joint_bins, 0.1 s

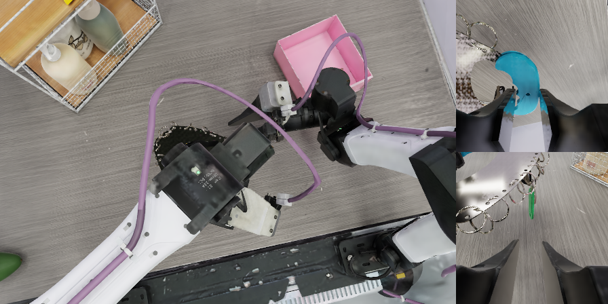R joints 19 105 36 54 -66 -13, 300 -42 111, 7 99 -10, 100 -7 -1, 30. L joints -58 103 94 -81 0 62, 196 57 168, 0 0 -100, -87 50 1, 28. Camera 141 5 764, 18 -4 -98, -22 -98 0

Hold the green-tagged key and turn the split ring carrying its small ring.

128 128 128 128 128 128 91 128 128 128 128 128 128 0
